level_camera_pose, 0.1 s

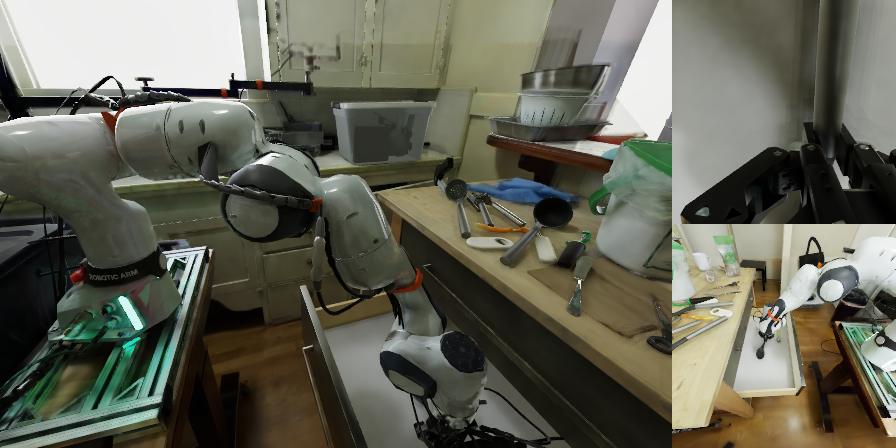R 256 714 335, 13 99 9, -98 14 -12, 17. Camera 317, 1 44 90, 100 -2 0
R564679334513599509402514488017

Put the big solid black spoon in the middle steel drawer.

R564679334512599511401514491036
